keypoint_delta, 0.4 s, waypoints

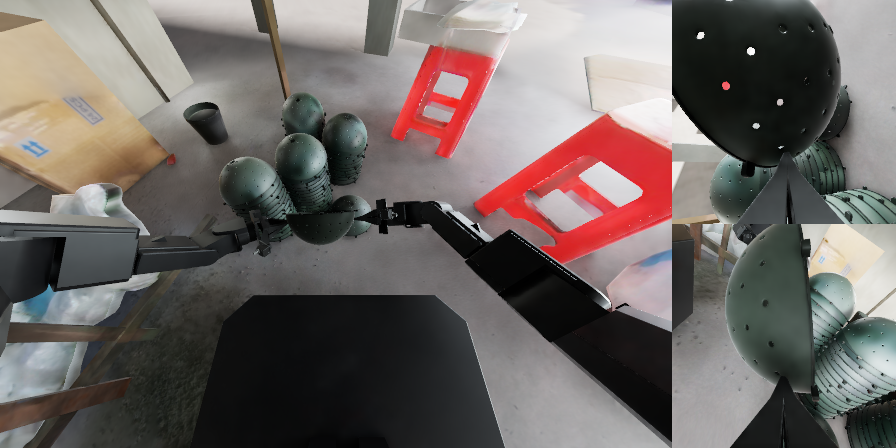R 67 500 305, -96 27 8, -5 -46 89, 0. L -160 507 297, 85 26 46, -6 92 -40, 0. Base. Camera 771, 0 87 50, 100 0 0

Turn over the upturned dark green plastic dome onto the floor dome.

R518478504498491504501496506 L516480508506493494503495498 B500500500
